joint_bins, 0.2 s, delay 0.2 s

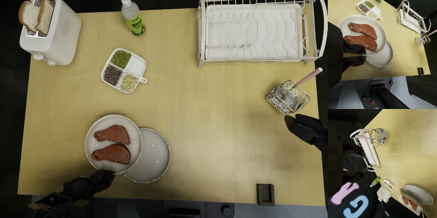R joints -51 -118 76 -142 62 -10 3, 348 -289 270, 62 44 -64, -10 86 49, 40. L joints 62 18 31 -140 -25 -9 -67, 155 254 106, 27 -49 -83, -96 -12 -24, 3. Camera 300 1 854, 12 9 -99, 1 -100 -9

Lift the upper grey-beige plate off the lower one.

128 128 128 128 128 128 128 114 111 131 132 145 134 144 130 0
